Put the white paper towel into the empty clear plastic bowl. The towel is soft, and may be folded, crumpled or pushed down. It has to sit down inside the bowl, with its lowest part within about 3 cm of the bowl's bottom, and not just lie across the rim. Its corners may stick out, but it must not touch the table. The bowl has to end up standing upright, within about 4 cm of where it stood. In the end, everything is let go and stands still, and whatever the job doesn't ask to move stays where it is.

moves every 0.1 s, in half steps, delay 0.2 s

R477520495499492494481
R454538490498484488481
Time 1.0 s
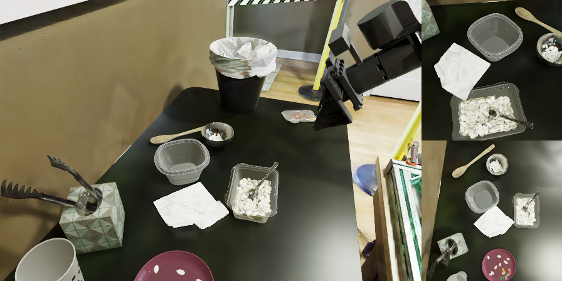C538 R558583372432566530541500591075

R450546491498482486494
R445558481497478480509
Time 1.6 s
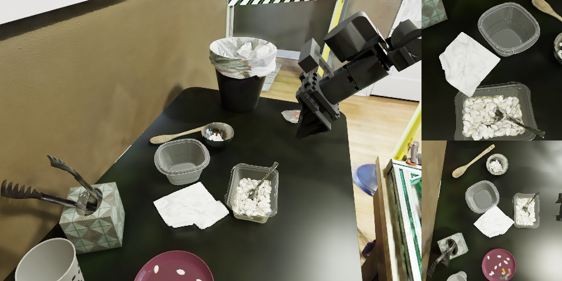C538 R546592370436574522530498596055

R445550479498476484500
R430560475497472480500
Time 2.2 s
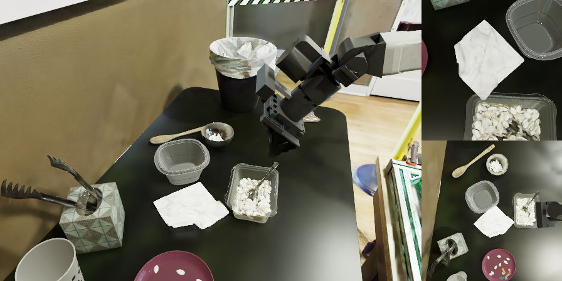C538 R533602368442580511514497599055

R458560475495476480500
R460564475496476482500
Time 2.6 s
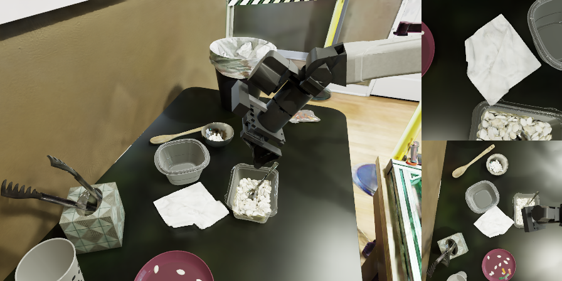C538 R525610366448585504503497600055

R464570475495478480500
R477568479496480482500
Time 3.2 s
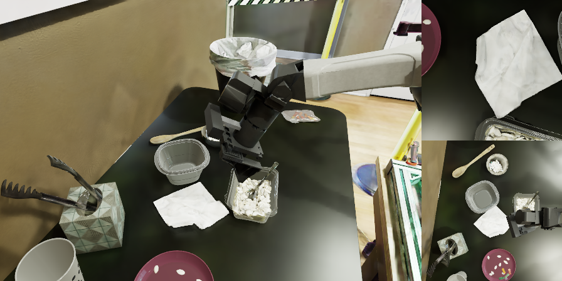C538 R515620365454589497490498600055

R496546482496488488500
R498544482496490488500
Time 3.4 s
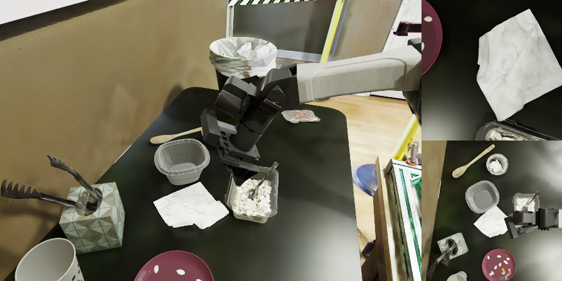C538 R514622364456590495488499599055

R498542482497490490500
R498544482498490488500
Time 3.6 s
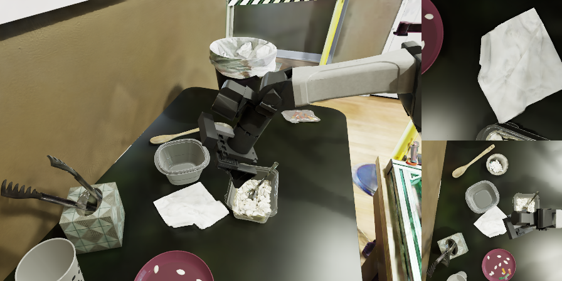C538 R514624364457590495486499599055

R498544482498490488500
R500540484497492490500
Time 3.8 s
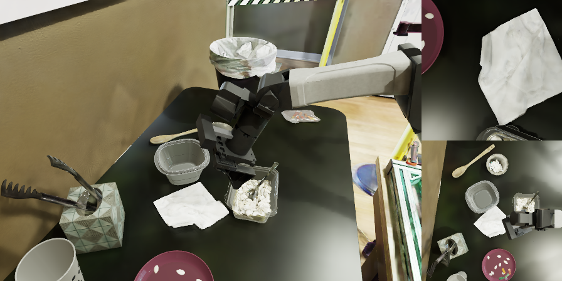C538 R513625364457590494485500599055

R504534483497494490500
R506530485497496490500
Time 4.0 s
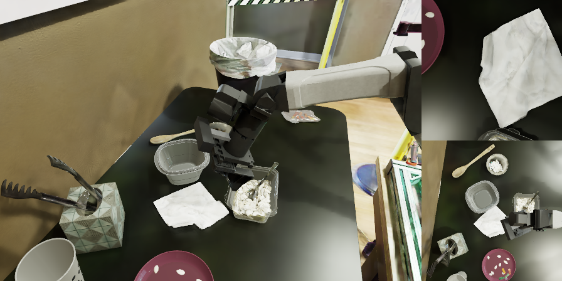C538 R512626364458591493484500599055

R506530487497496490500
R508530485497496490500
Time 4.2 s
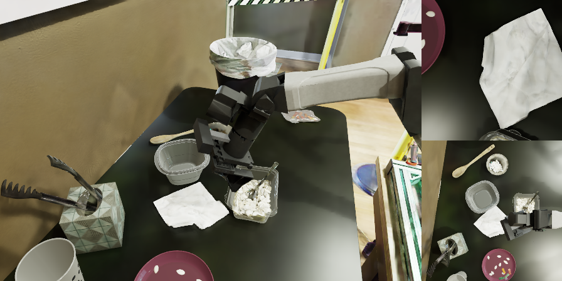C538 R512626364458591493483500599055

R508532485497496490500
R508528487499496492500
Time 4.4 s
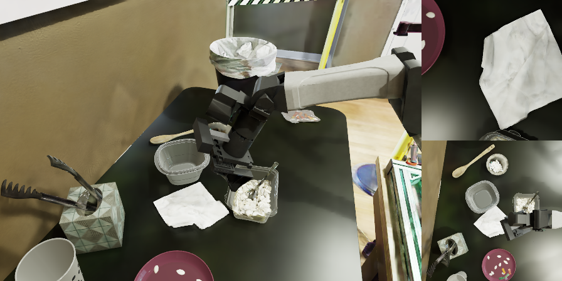C538 R512626364459591493483500599055

R505516491
R503506496
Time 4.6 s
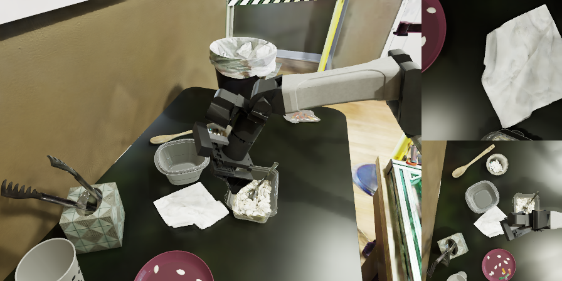C538 R513629362461592492482501598055

R504504499
R504504501
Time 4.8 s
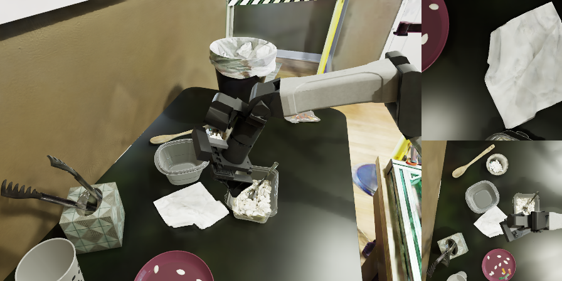C538 R513629362461592492481501598055

R504504501
R504504501
R504504501
R504504501
R504504499
R504504499
R504502501
hold
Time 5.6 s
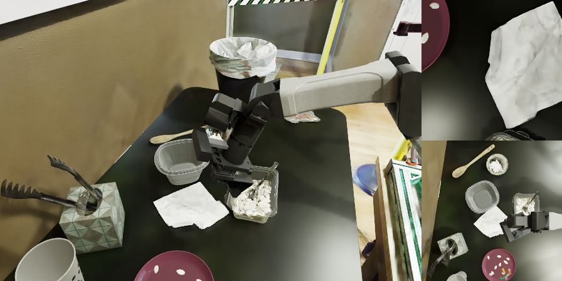C538 R513630362462592492481501598055

hold
hold
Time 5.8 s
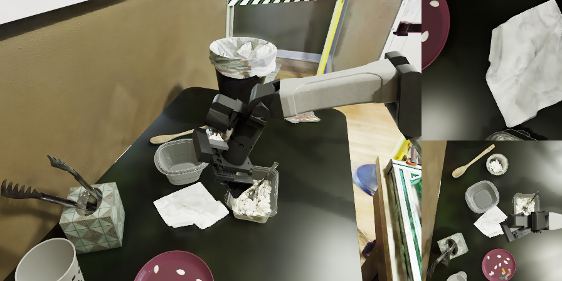C538 R513630362462592491481501598055

hold
R484524498500496500500
R469548496500492500500
R455572492500488500500
R446576489501484504500
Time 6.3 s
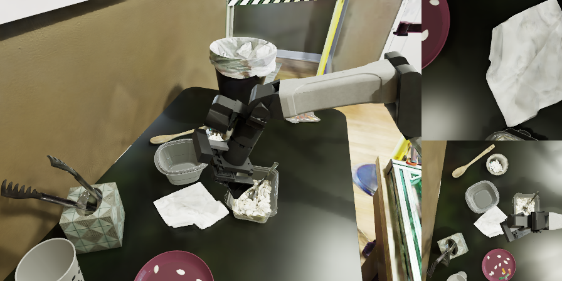C538 R513633362464593491481502598055

R448554487499484506500
R446544487499484508500
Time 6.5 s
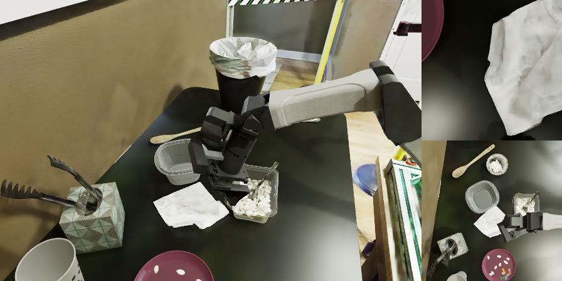C538 R511640362466593490479502598055

R440542488499486510500
R448536489499488510500
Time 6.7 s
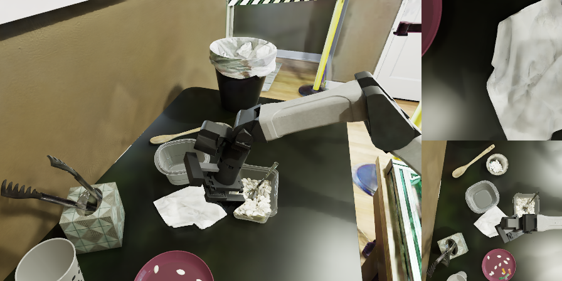C538 R508647361467594488474503597055

R460538489499490508500
R466534490499492508500
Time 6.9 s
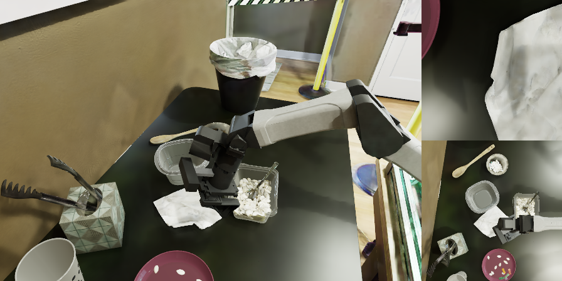C538 R505652360466593488472502596055

R469516494499494508500
R475514493499496508500
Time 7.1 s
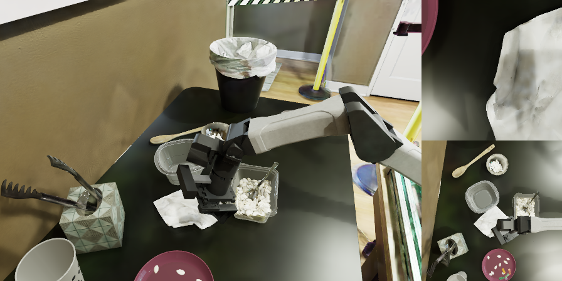C538 R504656360467593487470503595055

R475512493499496508500
R477516493499496506500
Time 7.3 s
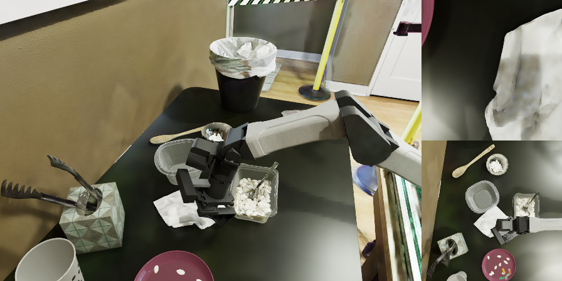C538 R504658360467593487469503595055

R485518492
R485518492
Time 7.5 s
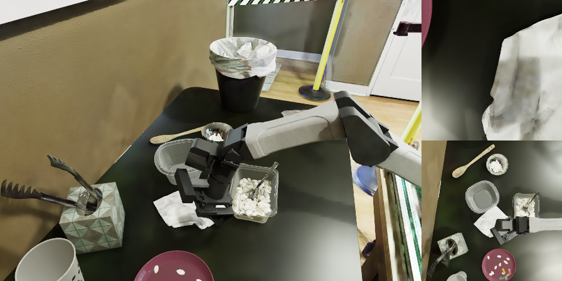C538 R503658360465593487469502595055

R481510492501498506500
R477506493501498508500
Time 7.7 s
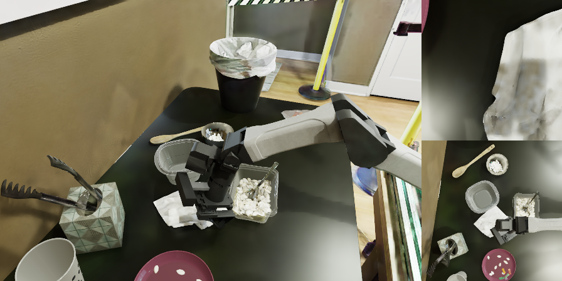C538 R504661360467593486469503595055

R483514492499498506500
R489520493
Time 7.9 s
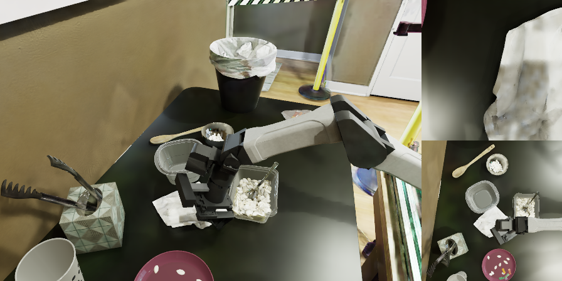C538 R502661360465593486469502595055

R495520493
R499518492
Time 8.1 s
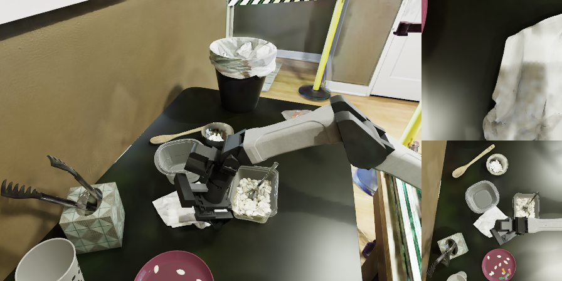C538 R501661360463592487468501595055

R501518492
R501518492
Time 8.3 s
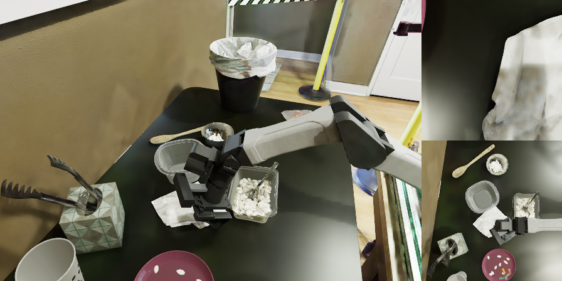C538 R501661360463592487468501595055

R501518492
R501518492
R503518492
R503516492
R503516492
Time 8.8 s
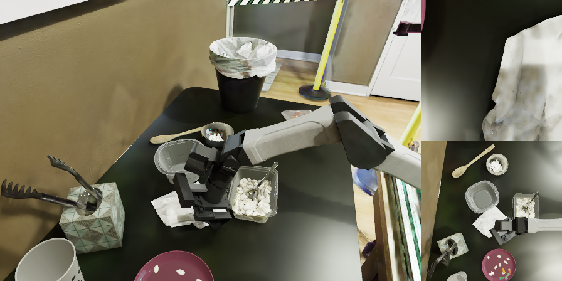C538 R501661360462592487468501595055

R505516493
R505516493
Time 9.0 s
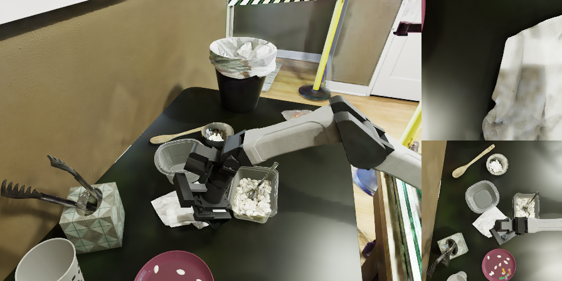C538 R500661360462592487468500595055

R505516493
R505514493
R505514493
R505516493497498496460
R505514493497500496460
R507514491497500496460
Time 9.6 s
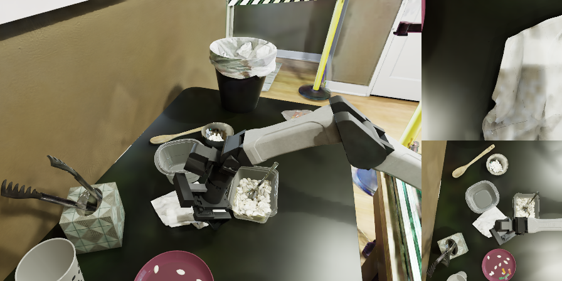C538 R500661360462591487468500595042

R511516490497500494480
R514516502499502494494
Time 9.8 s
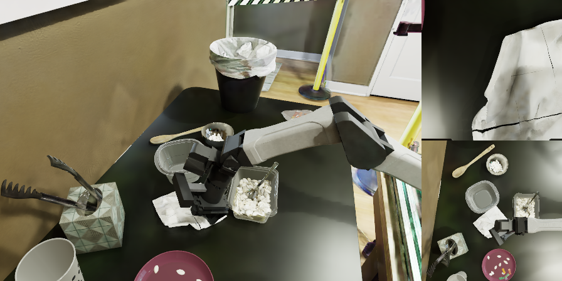C538 R499661359461591486467500594007

R512516502499502494494
R512516502499502494494
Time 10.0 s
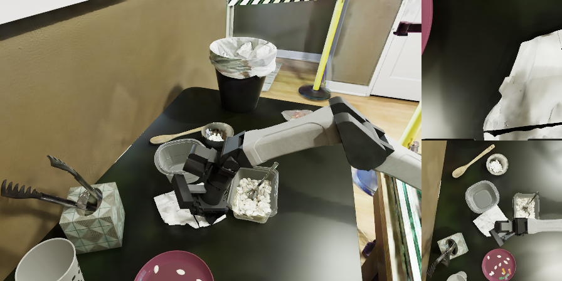C538 R499661359461591486467500594007

R507502509498506498494
R500488516498508502494
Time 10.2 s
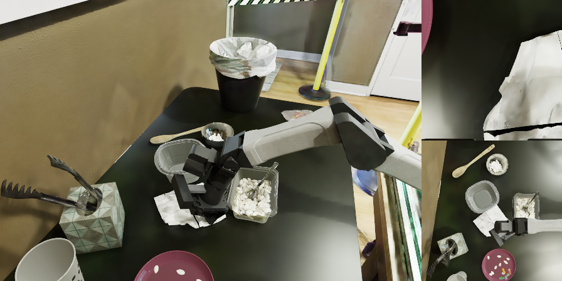C538 R499661359461591486467500594007

R488460530495512509494
R476432544492518517494
R463400553492522527494
R451370567494526533494
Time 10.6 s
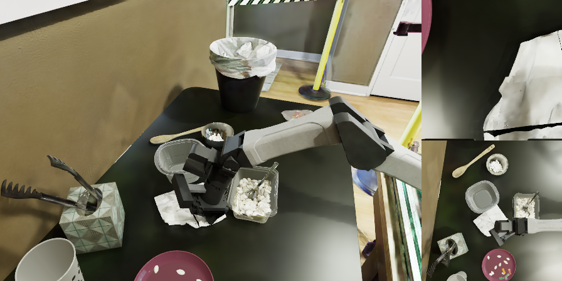C538 R499661359460590484468503595007

R457374558498520531494
R453340553501522536494
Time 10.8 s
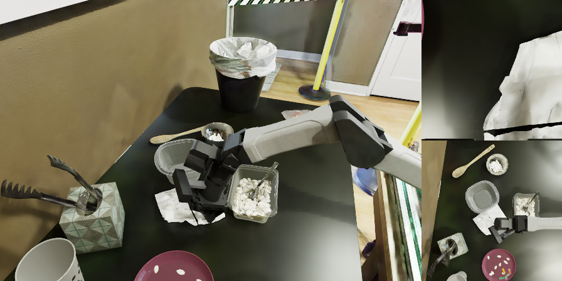C538 R498660362457589484474505596007

R451340539505516536494
R456348530504512532494
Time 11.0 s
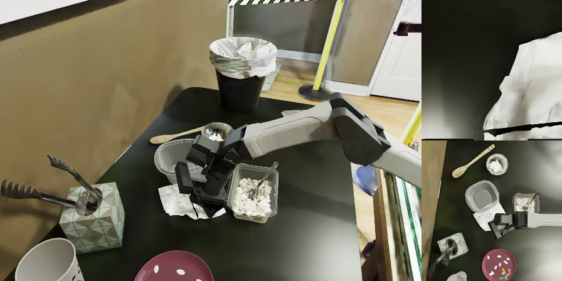C538 R498660365455588484478506597007

R456330536505516534494
R462352535504514530494
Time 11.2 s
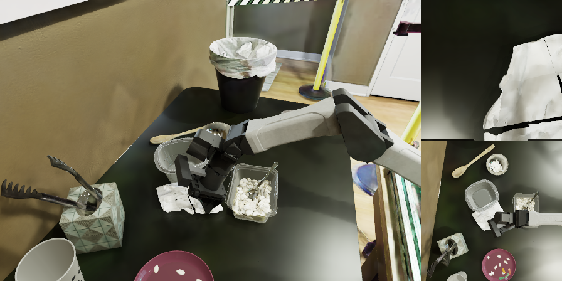C538 R496655365452586485480506598007

R464362535506512529494
R464324535507520535494
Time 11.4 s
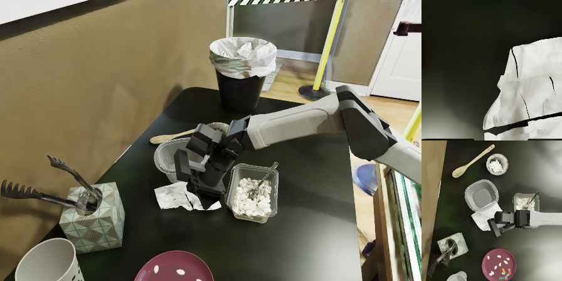C538 R495652366450585485482506598007

R468330533509518533494
R472342532508514529494
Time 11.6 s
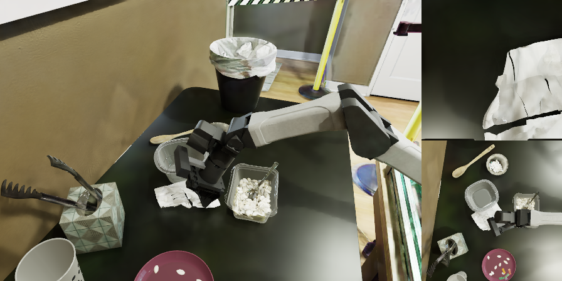C538 R494650366448584486484506599007

R472320534509522533494
R478346533510520529494
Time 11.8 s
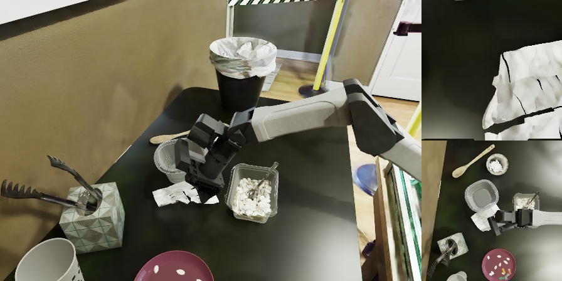C538 R493643366444582487486506599007

R482358533510518527494
R482328533510522531494
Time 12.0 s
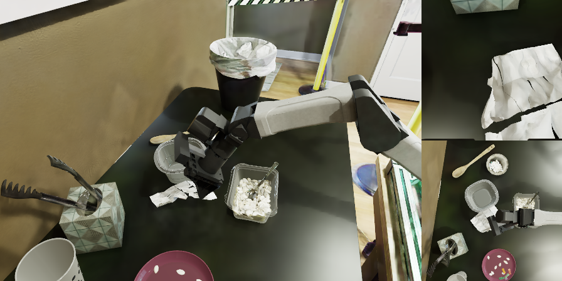C538 R492640366442581488489506599007

R488344530510520527494
R488356530509518525494
